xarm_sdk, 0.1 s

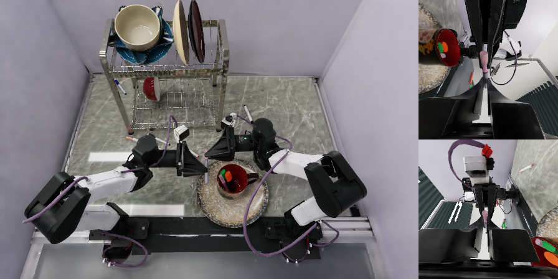R 195 -4 225, -2 100 -3, -4 -3 -100, 10. L 141 9 227, 1 -100 -1, 2 -1 100, 10. Camera -184 8 956, 51 -2 -86, -1 -100 2
right.set_servo_cartesian([195.1, -4.4, 225.4, -91.7, 2.3, 1.2])
right.set_gripper_position(100)
left.set_servo_cartesian([140.7, 9.0, 226.5, 90.7, 1.1, 0.6])
left.set_gripper_position(100)

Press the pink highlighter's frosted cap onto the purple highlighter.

right.set_servo_cartesian([162.8, -9.2, 229.5, -91.2, 1.9, 10.1])
right.set_gripper_position(0)
left.set_servo_cartesian([174.6, 11.2, 232.1, 90.4, 0.2, 9.0])
left.set_gripper_position(0)
